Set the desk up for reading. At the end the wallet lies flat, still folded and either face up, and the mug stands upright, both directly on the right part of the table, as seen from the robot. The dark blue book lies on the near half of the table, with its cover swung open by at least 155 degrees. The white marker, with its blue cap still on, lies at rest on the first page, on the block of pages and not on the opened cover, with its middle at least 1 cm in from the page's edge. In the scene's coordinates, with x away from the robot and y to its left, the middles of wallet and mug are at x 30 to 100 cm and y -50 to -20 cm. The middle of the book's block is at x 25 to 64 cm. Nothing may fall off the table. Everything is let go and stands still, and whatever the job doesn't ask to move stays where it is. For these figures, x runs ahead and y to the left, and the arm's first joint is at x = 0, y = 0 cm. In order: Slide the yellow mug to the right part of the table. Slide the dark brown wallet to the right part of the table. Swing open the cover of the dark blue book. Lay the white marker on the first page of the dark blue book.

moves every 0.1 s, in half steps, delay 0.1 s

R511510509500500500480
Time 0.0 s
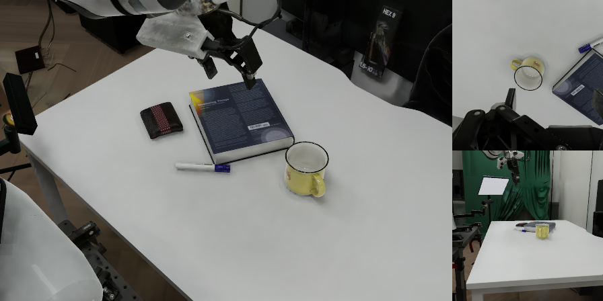C546 R504651434529596500425523562084e429553334

R523520516500500500480
R547548531500504503481
R568572546499508504500
R592604561497518510500
R603624576496524518500
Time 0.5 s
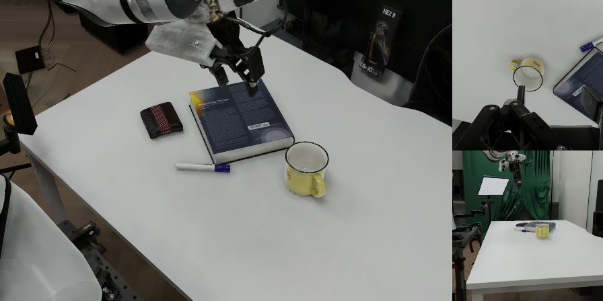C546 R508657436528596500425522563064e434553339

R610640586497530520500
R615648590497530520500
R613650589495532519500
R610650586494532518500
R600638580493528515500
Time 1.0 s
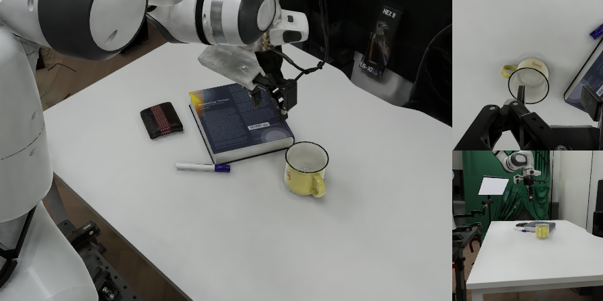C546 R526686448513599493436514576064e462562362

R590624570493524512500
R569590554494516508500
R552560541496510502500
R532526527496506499500
R519502515495504496500
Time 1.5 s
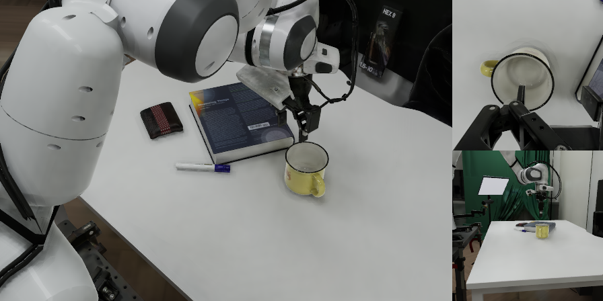C546 R537705456505599491443510581064e479576376

R511490509495502496500
R508486506497502495500
R506490505
R506490502
R504492501
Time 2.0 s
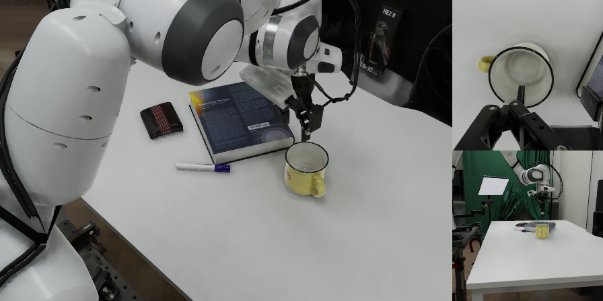C546 R538705458506599490444512582064e480578377

R504494501
R503498500
hold
hold
hold
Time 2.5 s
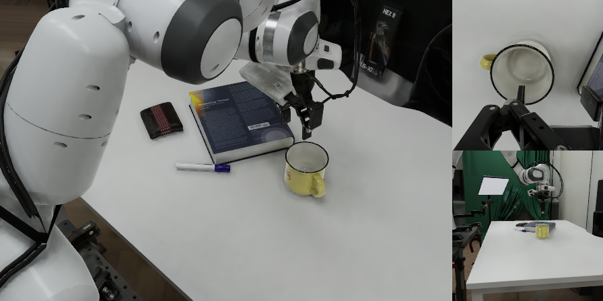C546 R539704458507599489444513582064e480578377

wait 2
R500514500500500500481
R500528500500500500481
R500556500500500500482
R502578501
R503588505
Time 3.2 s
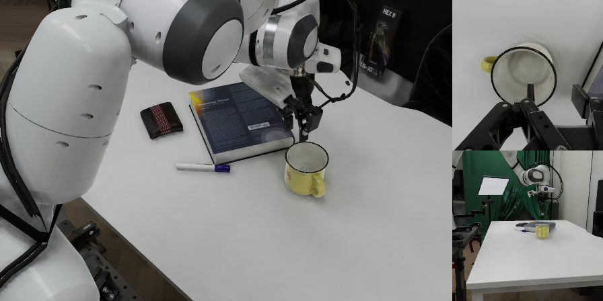C546 R539707457508599488444514582045e481579378

R504588508
R504570511
R506552512
R507528513
R507512513
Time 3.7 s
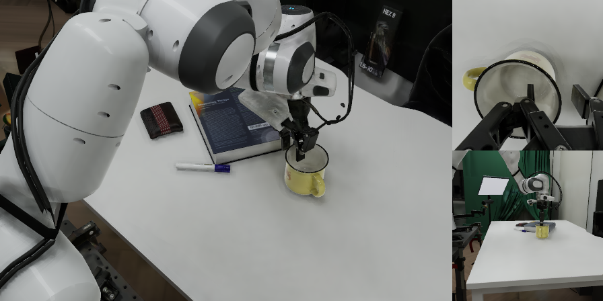C546 R538720456507599487444514582045e484585382

R507504513
R506502512
R504504508
R502506504
R500506503
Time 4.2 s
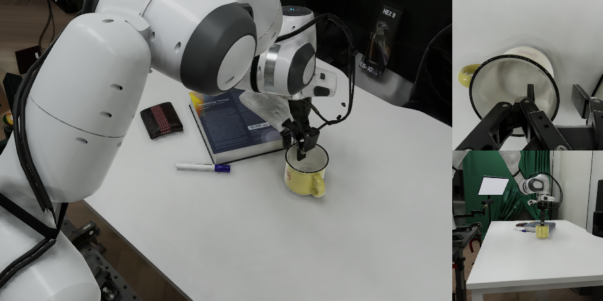C546 R539721458508599489444513582045e484586383

R502504501
hold
hold
hold
hold
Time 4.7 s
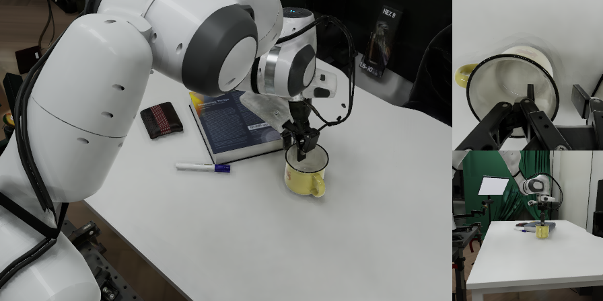C546 R539722458508599489444513582045e485586383

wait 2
R498500499499500502460
R498500499499500502460
R498500499499500502460
R498500499499500502472
R498500499499500502487
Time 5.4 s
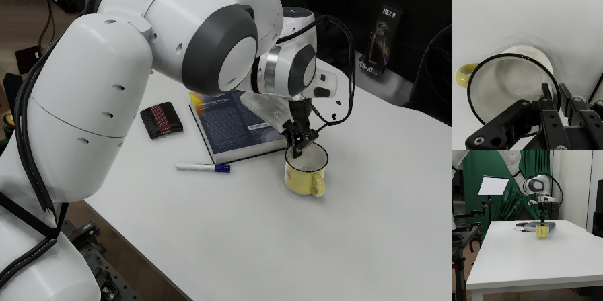C546 R540721458508599489444513582010e485586383

R496502499499500502491
R496502499499500502491
R496500499499500502491
R496502499
R496502499
R496500499
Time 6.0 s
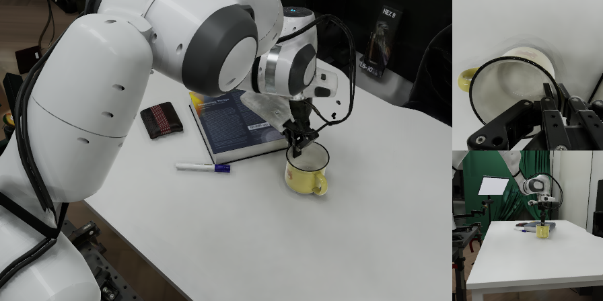C546 R540721458508599489444513582009e485586383

R497500498
R497502498
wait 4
R499484494
R502468491
R524458463
R545448433
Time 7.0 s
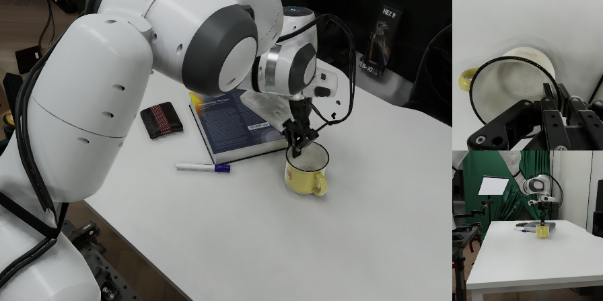C546 R540721457507599488445514582009e485586382

R573444400
R587442375
R591446361
R588450361507498498491
R585458366507498498491
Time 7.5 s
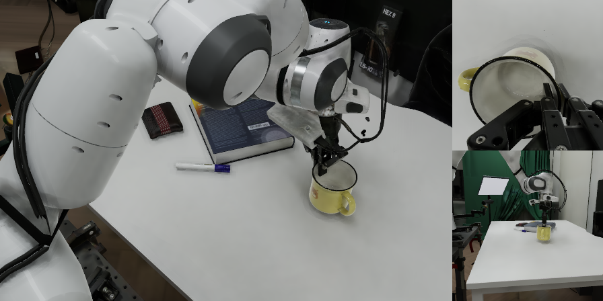C546 R556719437506599486444515582009e490584374

R581464370508498496491
R581468373508500496491
R583470374507500495491
R581470380507500495491
R577472388507498495491
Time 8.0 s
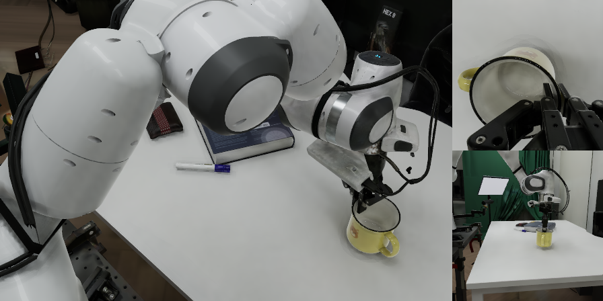C546 R572720412505599486444514582009e494582364

R561476416507498495491
R545482439507498495491
R528490471507498495491
R515498494507498495491
R510504503507498495491
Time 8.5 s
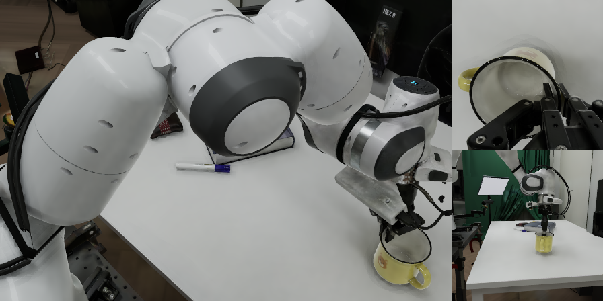C546 R580720399505599486444514582009e497582359

R509506505507500495491
R500500500500500500491
hold
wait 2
R500500500500500500540
R500498500500500500540
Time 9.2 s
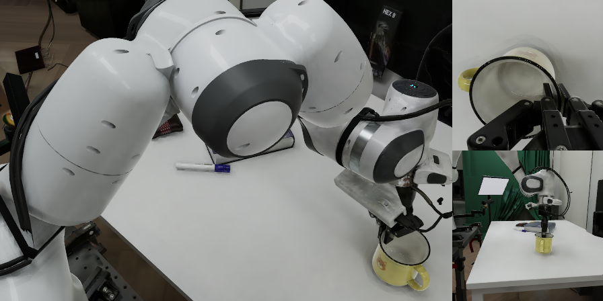C546 R580721399505599487444514582009e498583359

R500498500500500500540
R504494501501500498540
R506470502501500498540
R507448501501500498534
R489426517501500498522
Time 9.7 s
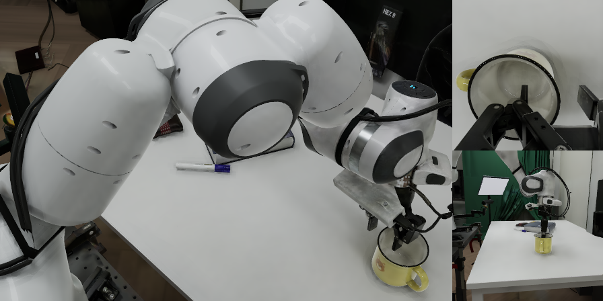C546 R579722399504599486444514582064e497583359

R468406531501500498510
R427416565503496500500
R393434589504492501500
R364458602503488502500
R352476605503486502500
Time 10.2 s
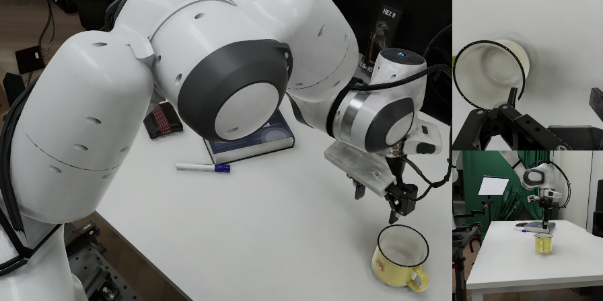C546 R572712411504599487440513579080e492578361

R353484603503486502500
R361488600504486501500
R368490600506486502500
R373492601507486501500
R374494602507486501500
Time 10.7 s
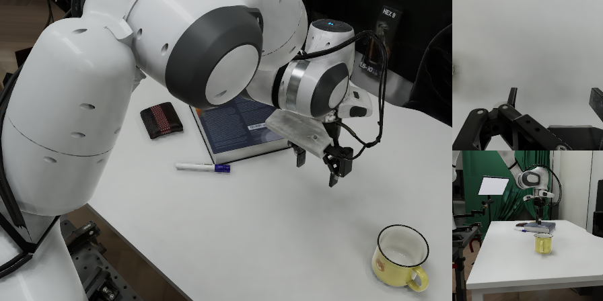C546 R543713436502599489430509570080e484575369

R375498605508486499500
R376500606508486499500
R377502609508484499500
R380504612507484501500
R383508617507484501500
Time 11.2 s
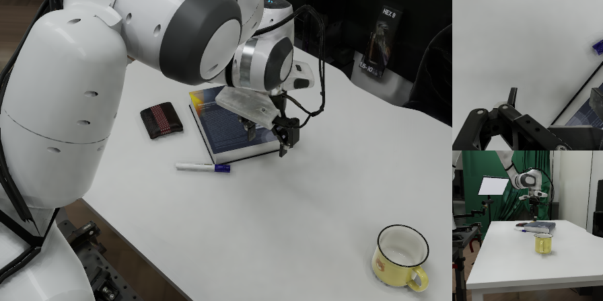C546 R520713455502600491422507562080e479576376

R388510623509484502500
R391512626507484501500
R393514627507484501500
R393516627506484499500
R393516627506484499500
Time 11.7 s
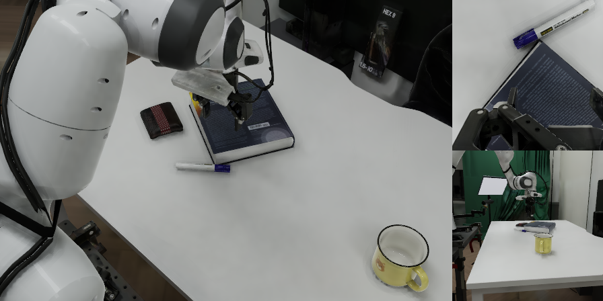C546 R493715479500600496414502551080e473581386

R395516628506484499500
R395518631506484499500
R395520631504484498500
R405522624504486498500
R414522616505488497500
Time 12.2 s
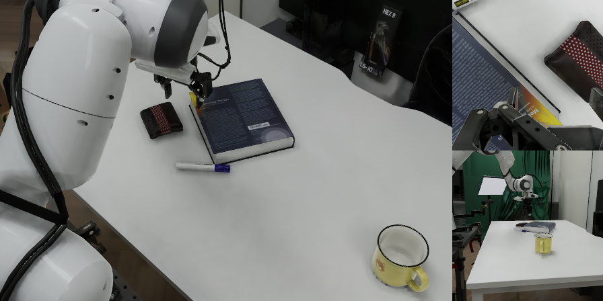C546 R469718500498600498409499541080e467591398

R440518593505494497500
R462514574
R487506549
R505500532
R512496520
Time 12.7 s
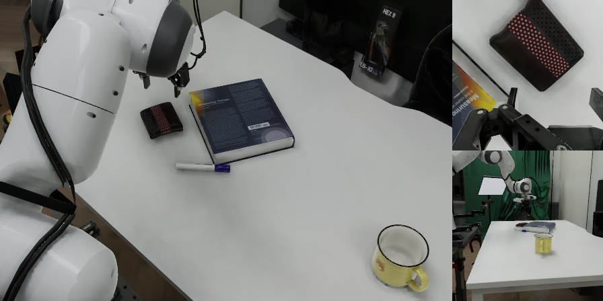C546 R459721511497600499407498538080e462600405

R513494513
R511494511
R510496510
R508496509
R505498507
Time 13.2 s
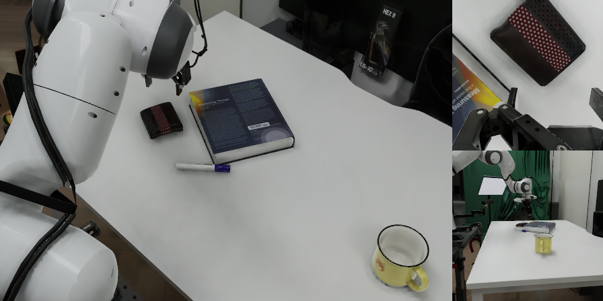C546 R460720513499600500408499538080e462601405

hold
hold
hold
hold
hold
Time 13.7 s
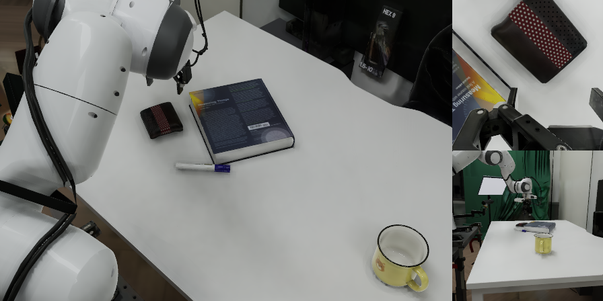C546 R460720513499600500408499538080e462602406

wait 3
R500518497
R500536497498498499500
R498564496
R498584499
R498578503
R498564509
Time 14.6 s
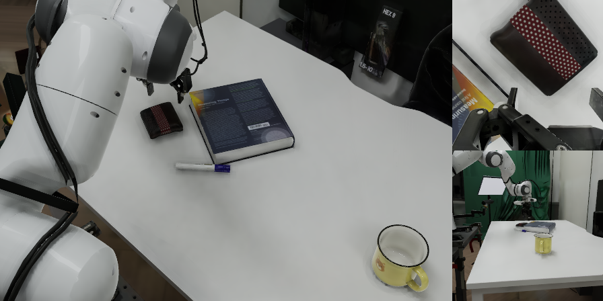C546 R460730511501600498407501538080e462605408

R496538505
R494518498
R488504486504498501500
R485498473
R480496457502494501500
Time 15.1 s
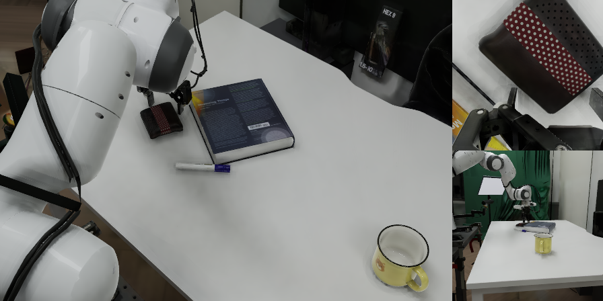C546 R460736511500600498407501537080e462610409

R476492443502492501500
R476486433502490501500
R474480423502490501500
R476480417502488501500
R477480413502486501500
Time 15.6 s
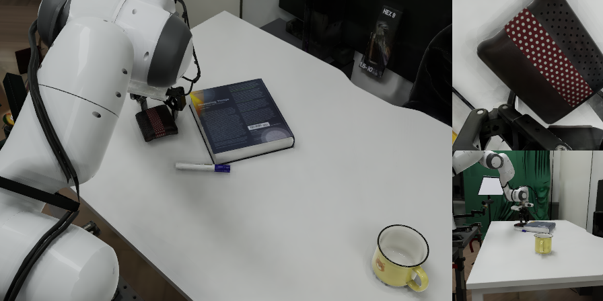C546 R455738506500600499405501533080e462606408

R481480411499486502500
R482480410499486502500
R482480410499484502500
R481480411500482503500
R482480410500482503500
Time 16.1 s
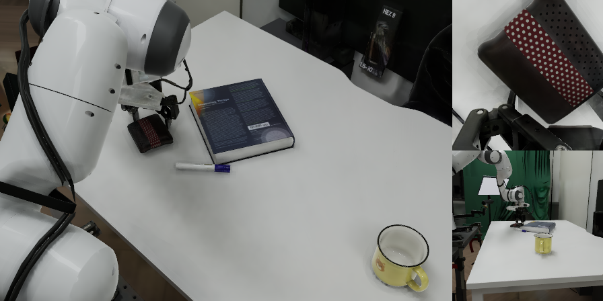C546 R451738495502600499403502525080e462599405

R483480408502482504500
R483480408502482504500
R484480406499482504500
R484480406499480504500
R484480406499478504500
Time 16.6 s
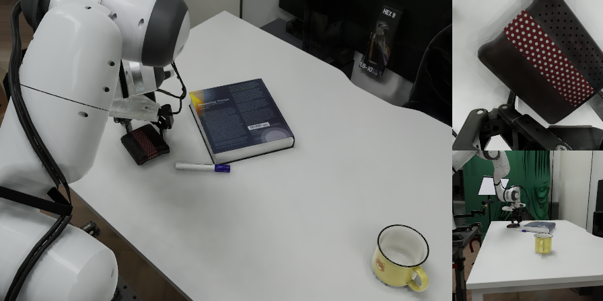C546 R449738486502600499401502517080e462593402

R486480408500476503500
R487480406500476503500
R488480405499474504500
R487480403499470504500
R488480405499468504500
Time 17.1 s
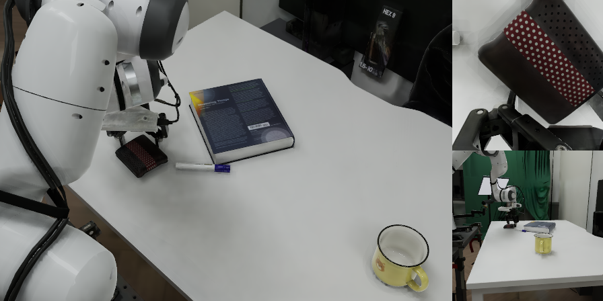C546 R447738476502600499400502504080e462589399

R488480405500466503500
R493478405500466503500
R494478404500468503500
R498478402499470504500
R501478402499470504500
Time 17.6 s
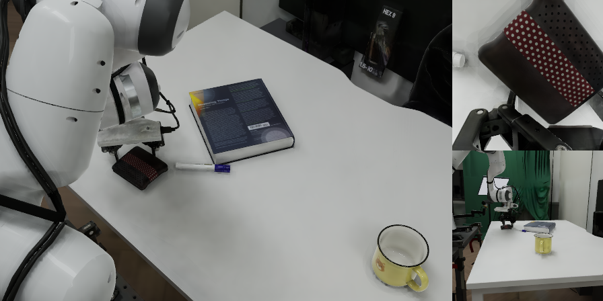C546 R445738465502600499401502484080e463584395

R504478404499468504500
R504478404500466503500
R506478405500464503500
R506478405500462503500
R508478405500462503500
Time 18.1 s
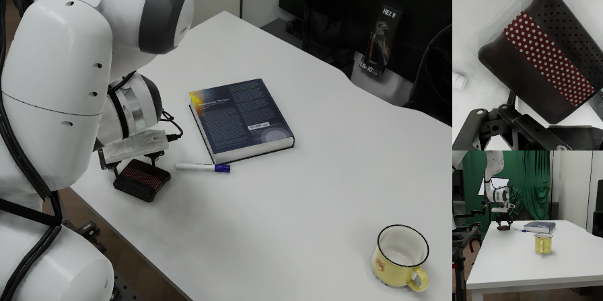C546 R446738455502600499407501464080e464581391

R513478406500464503500
R516478405500464503500
R518478405500464503500
R521476408500466503500
R526476409500468503500
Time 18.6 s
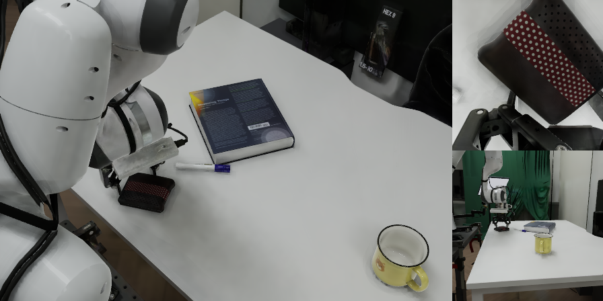C546 R448738445501600499416501446080e466578388

R526476411500470503500
R528476413500472503500
R529476414502470501500
R530476417502470501500
R531476418502470501500
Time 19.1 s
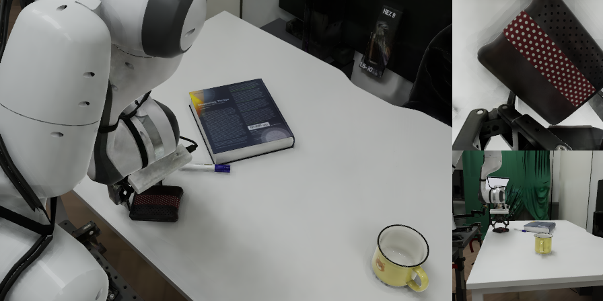C546 R453738436501600499427500432080e469576384

R531476418500472503500
R533476419500478503500
R534478420500482503500
R536478424500486503500
R535478426500488503500
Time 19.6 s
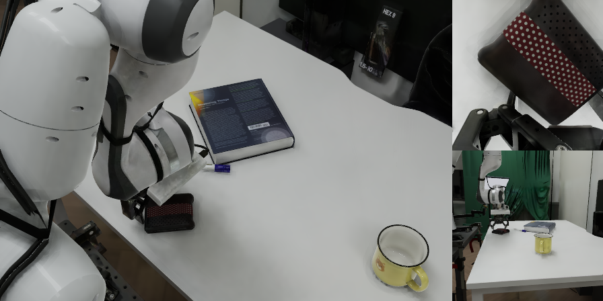C546 R461738428501600499437501422080e471575380

R537480427500492503500
R537482427
R530482432
R525484436
R513484444
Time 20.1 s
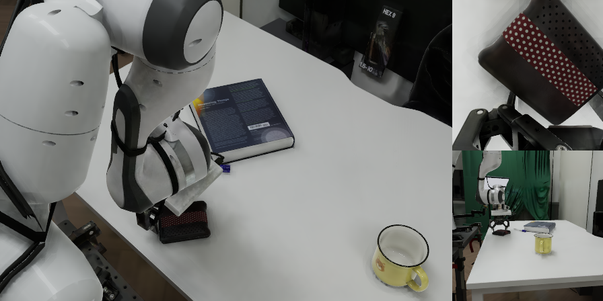C546 R468738422501600500440501420080e474574377

R505484451
R499484456
R500500500500500500500
R500500500
hold
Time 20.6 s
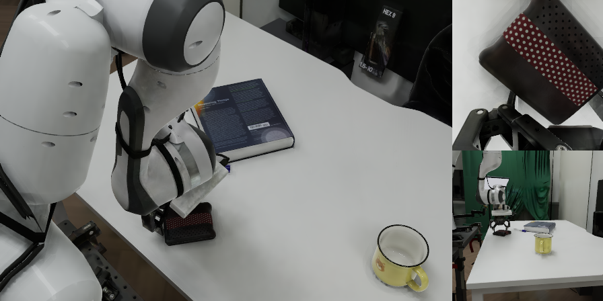C546 R471738422503600500440502420080e475574376

R495500496
R489500491
R486502489
R486502489
R486492489
R486484489
R486484489
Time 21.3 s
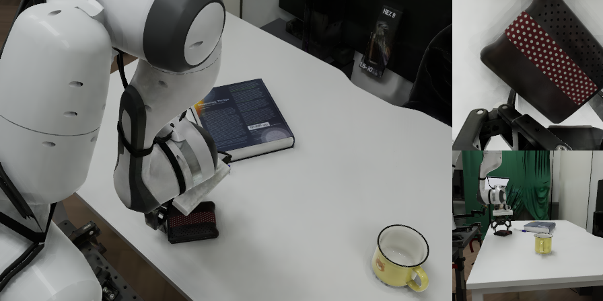C546 R472738423503600501440503420080e475574377

R490484487
R494484485
R495484483
R495486483
R494486482
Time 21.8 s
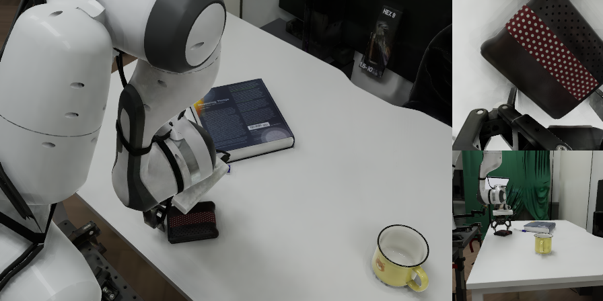C546 R471738423502600501440502420080e475574376

R495486483
R497486488
R499484492
R501486496
R501490498
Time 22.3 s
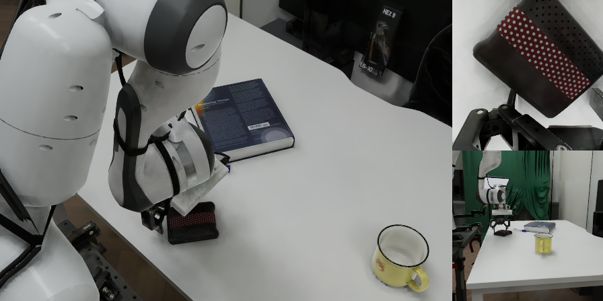C546 R471736421501600500440501420080e475573375

R503496500
hold
R500504503
R500504503
R500504503
R500504503
R500504503
R500504503
R500504503
R500504503
R493506512499498502500
R487508523498496503500
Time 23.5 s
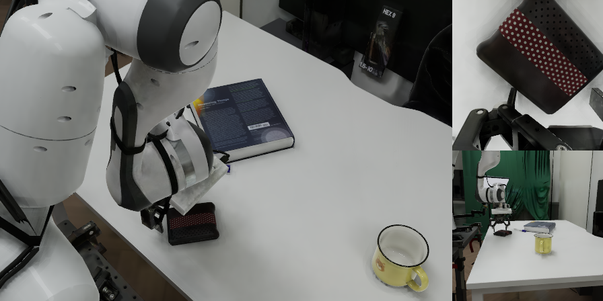C546 R471735421502600500440501420080e474571374

R494508518
R504510511
R520506498
R531504486
R540504478
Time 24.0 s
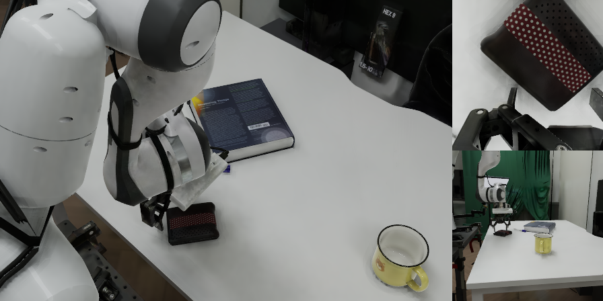C546 R472735422502600499441500419080e475571373

R539504472
R540504468
R540506465
R541506461
R541504461
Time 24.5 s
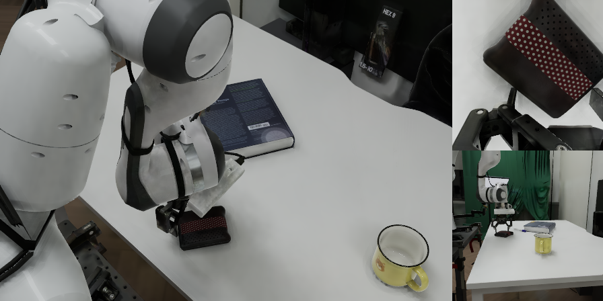C546 R479735418502600499441500419080e478571370

R542504459
R542504459
R542504459
R542502459
R541502461
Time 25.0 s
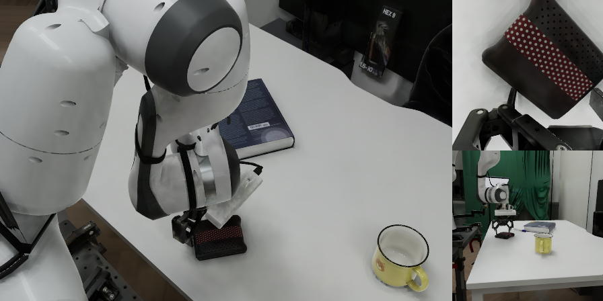C546 R489736411501600498441499419080e481571365

R542502462
R541502464
R541504464
R541504464
R540506465
